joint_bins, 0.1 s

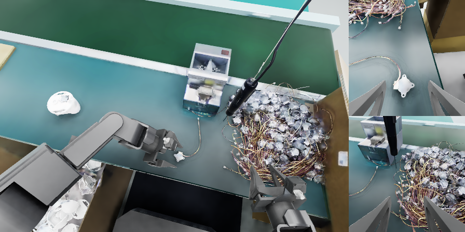R joints 4 15 8 -108 -14 3 37, 428 -183 134, 87 23 -43, 26 -97 0, 48. L joints 39 -21 -47 57 10 -69 -5, 431 49 39, -7 -79 -61, -100 8 1, 63. Camera 319 25 619, 39 10 -92, 23 -97 0

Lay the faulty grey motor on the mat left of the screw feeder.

128 128 128 128 128 128 128 124 129 130 127 125 125 129 131 161
